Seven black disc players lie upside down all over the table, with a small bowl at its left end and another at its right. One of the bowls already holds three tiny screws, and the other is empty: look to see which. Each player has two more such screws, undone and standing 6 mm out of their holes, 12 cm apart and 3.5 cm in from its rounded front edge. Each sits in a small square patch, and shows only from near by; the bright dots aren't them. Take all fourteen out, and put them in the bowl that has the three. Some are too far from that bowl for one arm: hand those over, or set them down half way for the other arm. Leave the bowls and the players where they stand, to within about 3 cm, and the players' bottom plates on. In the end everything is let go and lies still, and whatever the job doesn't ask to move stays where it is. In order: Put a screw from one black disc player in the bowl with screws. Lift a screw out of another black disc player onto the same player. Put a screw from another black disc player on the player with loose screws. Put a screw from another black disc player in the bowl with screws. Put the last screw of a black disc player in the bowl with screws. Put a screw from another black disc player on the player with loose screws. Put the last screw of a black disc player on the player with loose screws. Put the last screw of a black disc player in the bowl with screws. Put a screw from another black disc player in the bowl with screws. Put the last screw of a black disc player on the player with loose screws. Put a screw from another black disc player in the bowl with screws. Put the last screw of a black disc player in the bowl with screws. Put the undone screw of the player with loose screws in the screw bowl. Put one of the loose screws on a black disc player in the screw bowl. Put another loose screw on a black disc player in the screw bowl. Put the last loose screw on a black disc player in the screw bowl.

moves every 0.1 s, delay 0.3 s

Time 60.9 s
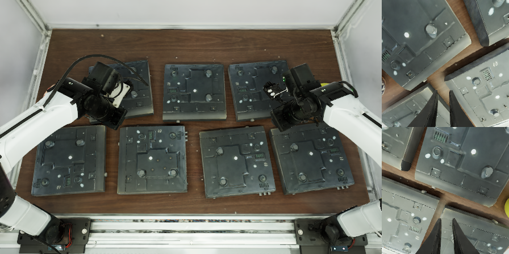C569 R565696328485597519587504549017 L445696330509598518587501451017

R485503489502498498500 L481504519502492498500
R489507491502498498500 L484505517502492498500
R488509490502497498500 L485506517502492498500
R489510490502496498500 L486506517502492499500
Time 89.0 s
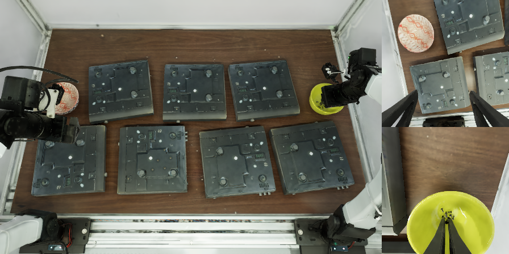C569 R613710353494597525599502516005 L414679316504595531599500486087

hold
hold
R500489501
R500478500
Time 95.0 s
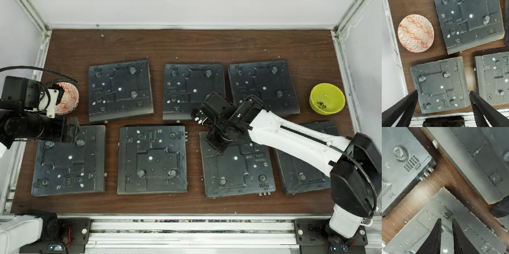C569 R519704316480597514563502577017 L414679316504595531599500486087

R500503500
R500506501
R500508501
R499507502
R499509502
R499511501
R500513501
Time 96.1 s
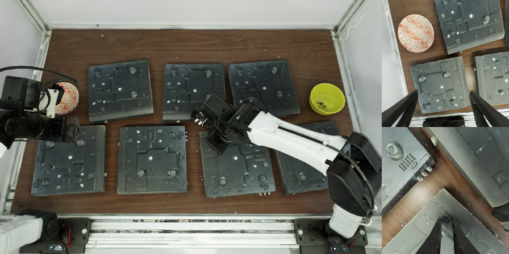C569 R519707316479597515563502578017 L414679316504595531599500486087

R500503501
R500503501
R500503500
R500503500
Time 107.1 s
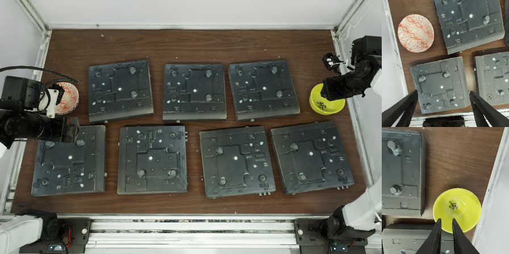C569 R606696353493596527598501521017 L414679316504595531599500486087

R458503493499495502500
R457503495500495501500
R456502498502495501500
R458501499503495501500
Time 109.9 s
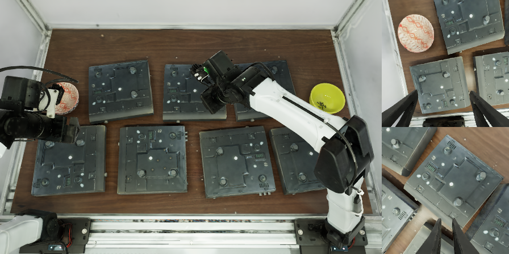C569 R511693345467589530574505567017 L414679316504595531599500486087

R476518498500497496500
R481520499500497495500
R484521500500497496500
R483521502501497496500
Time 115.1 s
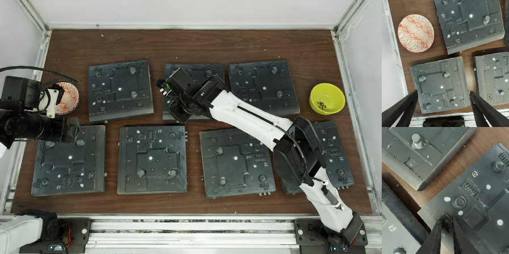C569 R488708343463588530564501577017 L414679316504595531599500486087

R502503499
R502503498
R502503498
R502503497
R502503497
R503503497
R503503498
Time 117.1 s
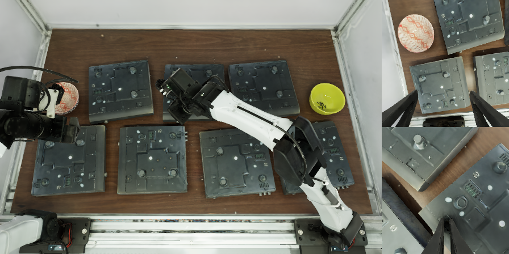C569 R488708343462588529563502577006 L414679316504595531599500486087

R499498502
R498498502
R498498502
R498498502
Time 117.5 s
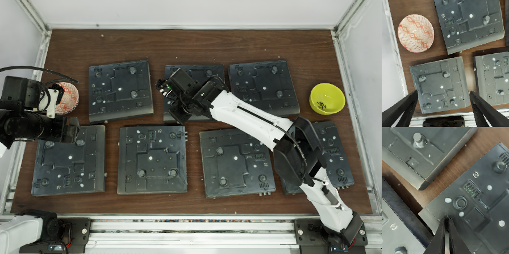C569 R488708343463588529563502577004 L414679316504595531599500486087

R497498503
R496498504
R496498504
R496498504
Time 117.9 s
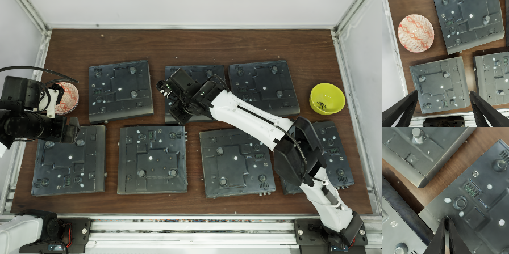C569 R489708342464589527564502577004 L414679316504595531599500486087

R496498504
R496498504
R497485504
R497471504
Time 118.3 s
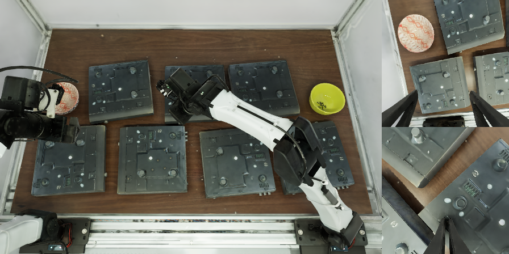C569 R489708342465589527564502577004 L414679316504595531599500486087

R497461503
R497453502503499502496
R499458501
R501464499
R502472499
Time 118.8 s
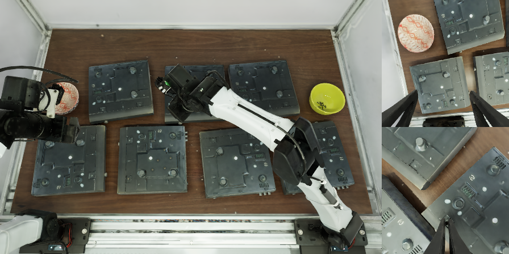C569 R488703343464589527564502577004 L414679316504595531599500486087

R503479498
R503485498
R502486499
R511487501501501500496
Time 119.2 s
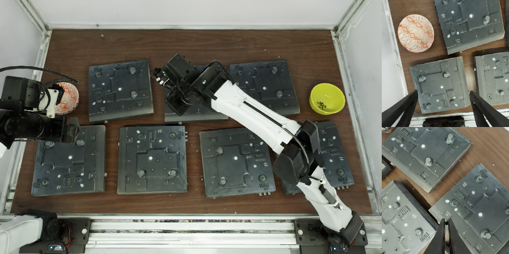C569 R487693343463588529564502577004 L414679316504595531599500486087

R520489503
R534490503501504500496
R541476508503506503496
R540457515507507507496
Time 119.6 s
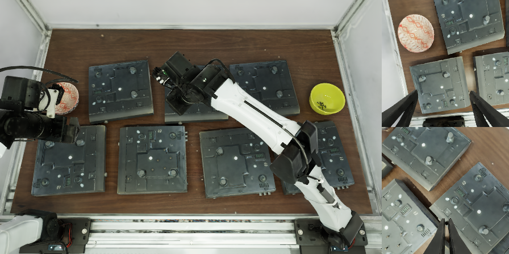C569 R489694342466590526564502577004 L414679316504595531599500486087

R538450517509507510496
R535455515509506509496
R536465511507505507496
R537472510506505506496
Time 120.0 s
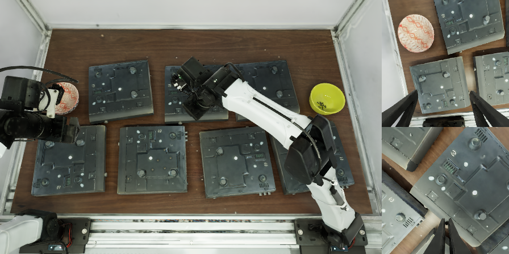C569 R504699341474594522569502572004 L414679316504595531599500486087

R537475509505505506496
R538473509505505506496
R538470510506504506496
R536471508506503506496
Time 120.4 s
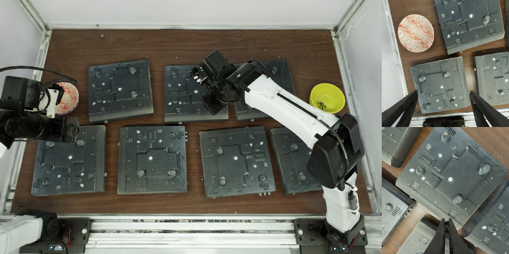C569 R517697343476594524575502566004 L414679316504595531599500486087

R537473507506503506496
R538475506506503505496
R537476506505503505496
R538476506505503505496
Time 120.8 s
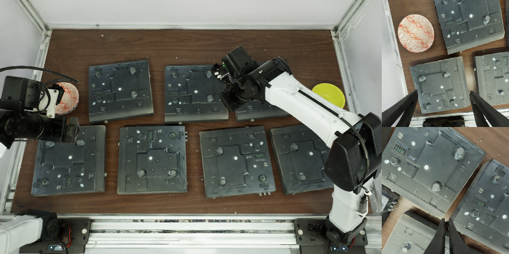C569 R531696346479594525581502559004 L414679316504595531599500486087

R539477506505502504496
R538479505505502504496
R539479505505502504496
R539480504505502503496
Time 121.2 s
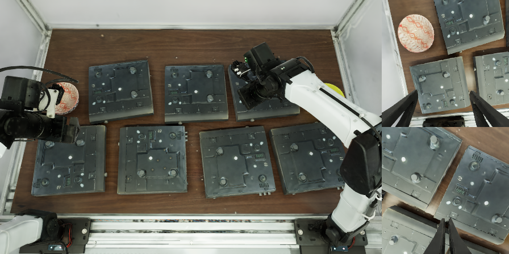C569 R545695347481595526585503553004 L414679316504595531599500486087

R538480503505502503496
R539480503505502503496
R540481502504502503496
R539482502504502503496
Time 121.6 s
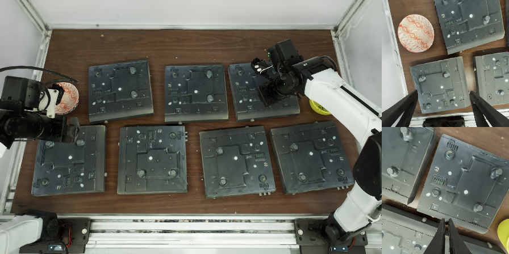C569 R559695349484595526589503546004 L414679316504595531599500486087

R540484501503502502496
R540485499503502501496
R538485498502501501496
R540484497502501501496
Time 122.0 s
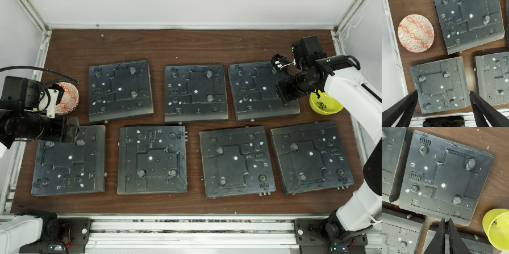C569 R573694351485595527592503540004 L414679316504595531599500486087

R541484498502502501496
R539484499503502501496
R539485500503502501496
R538487501503501501496
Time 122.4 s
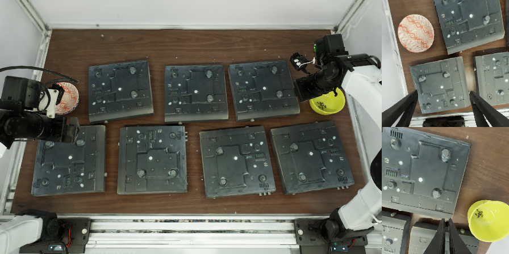C569 R587695352488596525594503533004 L414679316504595531599500486087

R537488502503501501496
R534498504503501501496
R530508505503502501496
R524517505502501501496
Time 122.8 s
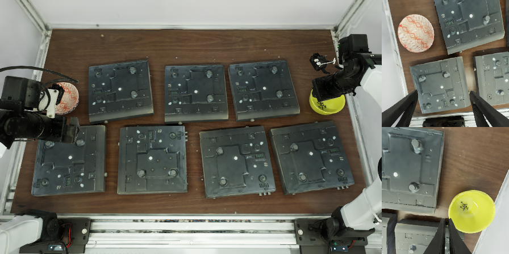C569 R601695351491597524596502526004 L414679316504595531599500486087

R515514505
R508516504503500501496
R502514505503500501496
R501515505503501500496
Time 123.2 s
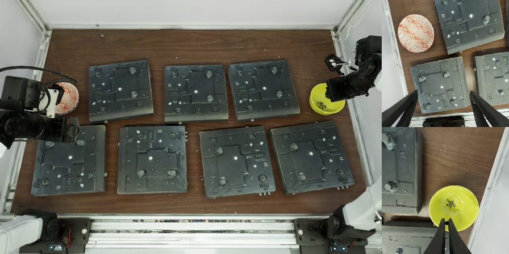C569 R611698352493597524598502521004 L414679316504595531599500486087

R502514505503502500496
R502512504503502500496
R501508504503502500496
R501507504503502500496
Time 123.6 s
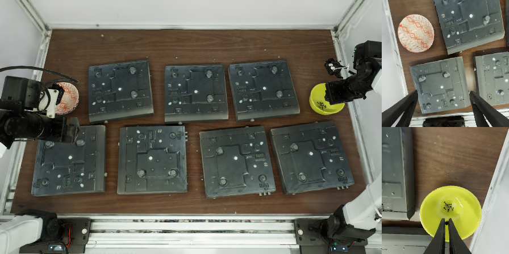C569 R613704352493597523598502520004 L414679316504595531599500486087

R501507503503502500496
R501507502503502500496
R501507502502502500496
R501503503503502499496
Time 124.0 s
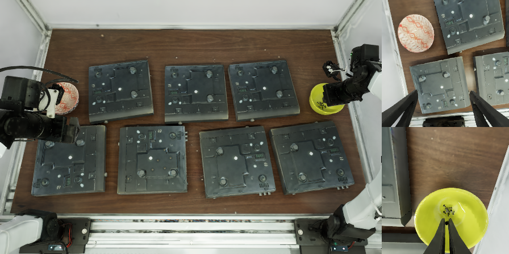C569 R613707352493597523598503518004 L414679316504595531599500486087

R501501503503501499496
R500499502
R501498502
R501498501
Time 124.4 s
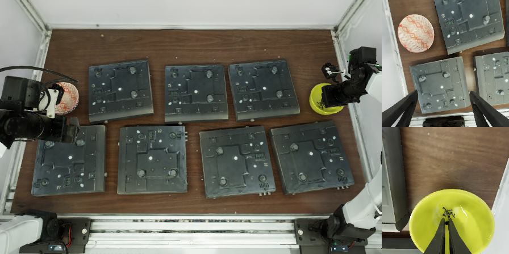C569 R613710352493597523599503516004 L414679316504595531599500486087

R501497501
R500497501
R500495502
R500494502
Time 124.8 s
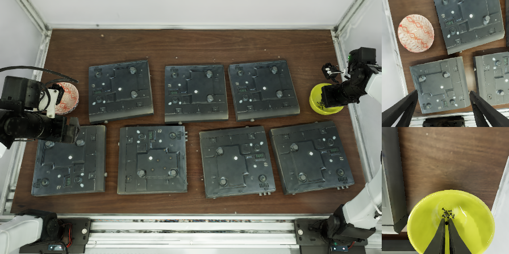C569 R613710353494597523599503515004 L414679316504595531599500486087

R500494502
R500494501
R500494501
R500494501
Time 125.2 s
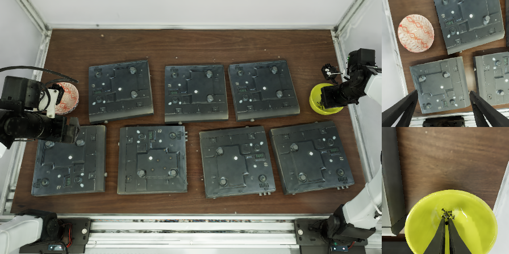C569 R613711353494597524599502515004 L414679316504595531599500486087

R500495501
R500497500
hold
hold
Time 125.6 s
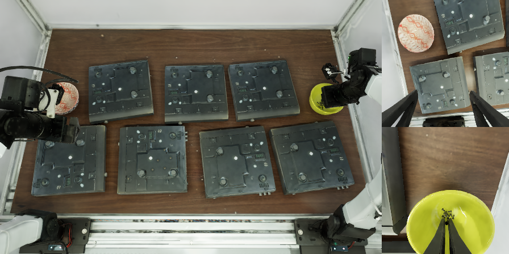C569 R613710353494597525599502515004 L414679316504595531599500486087

hold
R500500499499500500514
R500500499499500500514
R500500499499500500512
hold
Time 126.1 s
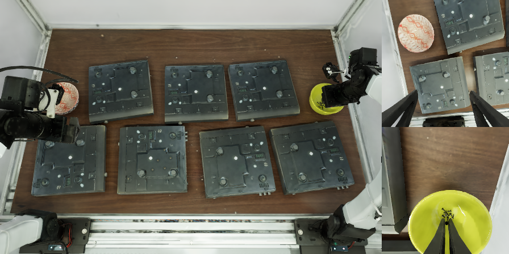C569 R613710353494597525599502515005 L414679316504595531599500486087

hold
hold
R500488501
R500476501
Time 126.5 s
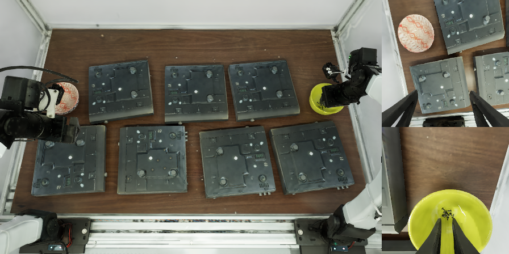C569 R613710353494597525599502515017 L414679316504595531599500486087

R498467501501499501500
R495463500502498501500
R484465493502495501500
R474470488501492502500
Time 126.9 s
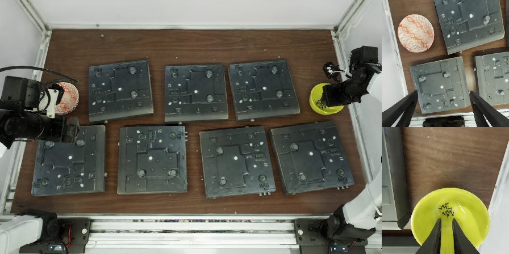C569 R613707353494597524599502515017 L414679316504595531599500486087

R461480483501489502500
R454488481501488503500
R453497479500489503500
R454503479499490504500
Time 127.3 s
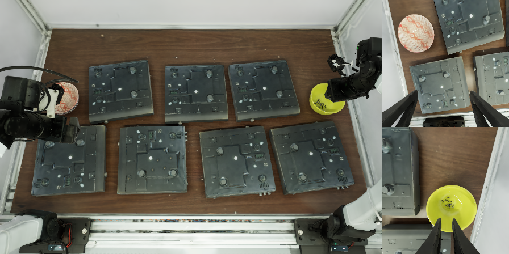C569 R610696352494596527598501518017 L414679316504595531599500486087

R454505480500491504500
R455505482501492504500
R454504484502492504500
R453502487503492505500
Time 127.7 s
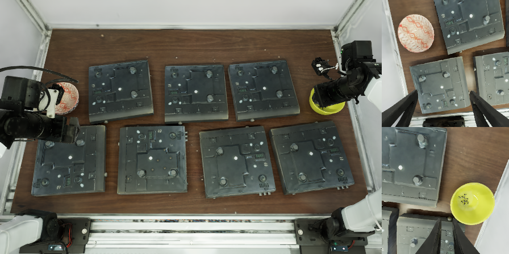C569 R597693345491596527596501529017 L414679316504595531599500486087

R455502488503492505500
R455503487503492505500
R454503486503492505500
R454503486503493504500
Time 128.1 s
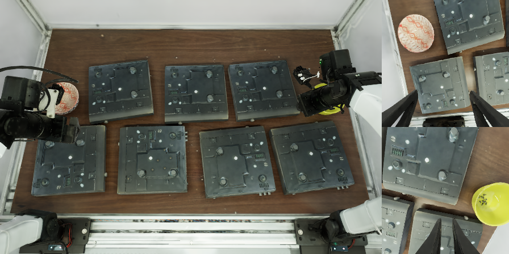C569 R584694339487596526592503538017 L414679316504595531599500486087

R454503486503493504500
R454503486503493504500
R457504487503493504500
R457503487503493504500
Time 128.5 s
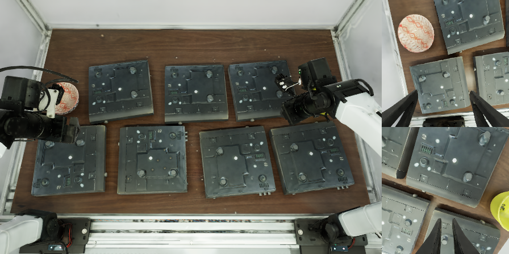C569 R571694333482595526588504547017 L414679316504595531599500486087

R456503487503493504500
R457503487503494503500
R457504486503493503500
R457505486503494503500
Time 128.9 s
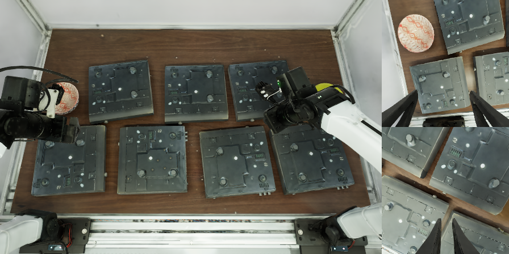C569 R557694328477594525583506555017 L414679316504595531599500486088

R459505487503494502500
R457506487503494502500
R456507488503493502500
R456508490502494502500
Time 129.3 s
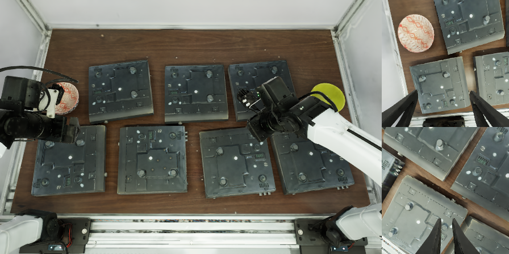C569 R544693322472593525578506562017 L414679316504595531599500486088

R454508492503494502500
R452506492503494503500
R452505492503493503500
R451505491503493503500
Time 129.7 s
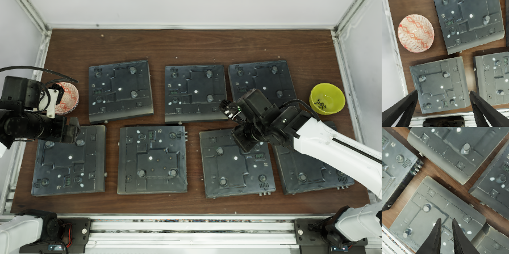C569 R533694315469592524572506569017 L414679316504595531599500486088

R451505491503493503500
R452506490503493502500
R451507489503493502500
R451507489503493502500
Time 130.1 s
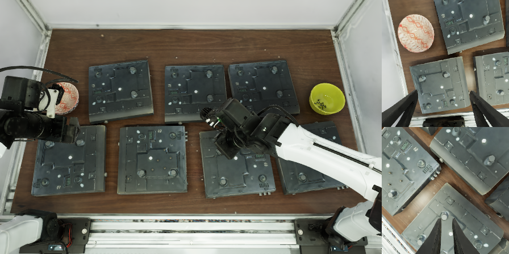C569 R520694310466591523566506575017 L414679316504595531599500486088

R452507489503493503500
R452508488503493503500
R451508487503493503500
R451508488503493502500
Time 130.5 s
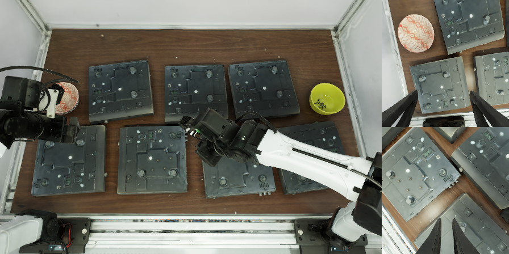C569 R507694305462590521559506581017 L414679316504595531599500486088

R450508487503492502500
R451508486503492502500
R455510486503493501500
R456511484502492501500
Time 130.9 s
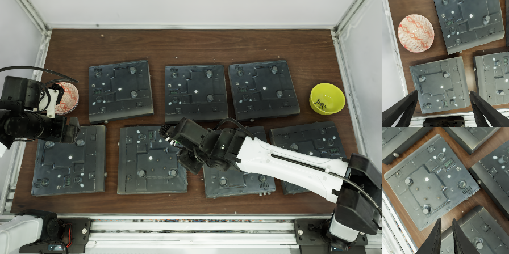C569 R493694300459589520552505585017 L414679316504595531599500486088

R456513483502492500500
R458514483502492499500
R457515482502491499500
R458516482502491499500
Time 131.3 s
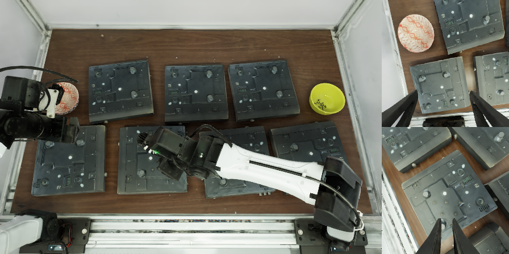C569 R479693295454587518545505589017 L414679316504595531599500486088

R461517483502491498500
R473517487502492498500
R479520489502492497500
R483521490502492497500
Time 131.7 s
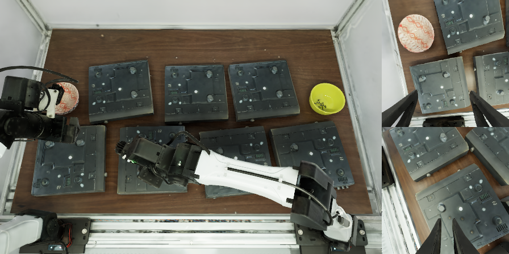C569 R466693290450585516538505592017 L414679316504595531599500486088

R480520491502492499500
R481521490502492499500
R484521489502492498500
R487518491501494499500
